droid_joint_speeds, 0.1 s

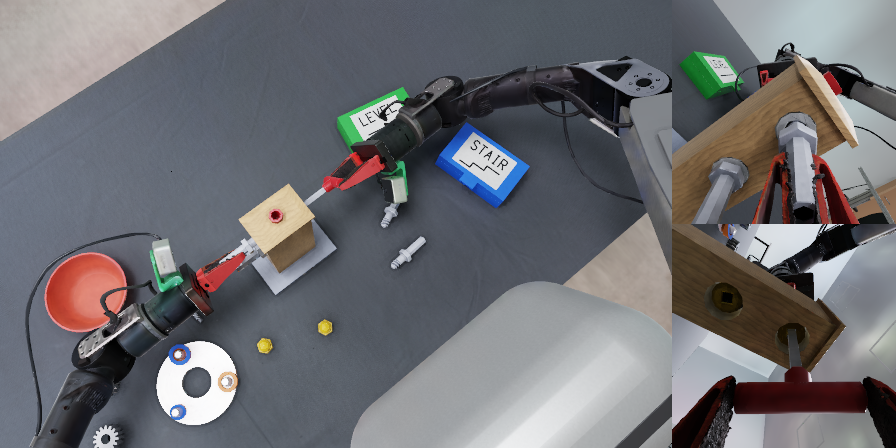R joints 10 136 -94 -89 49 -63, 442 -121 174, 0 100 2, -51 -1 86, 64. L joints -11 142 -98 88 -47 -111, 441 75 170, 0 -100 3, -60 3 80, 13. Camera 222 61 919, 21 -17 -96, -63 -77 0

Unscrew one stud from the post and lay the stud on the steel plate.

[0.00, 0.04, -0.01, 0.04, -0.06, 0.00, 0.52, 0.01, -0.01, 0.01, 0.01, 0.00, 0.00, 1.00]
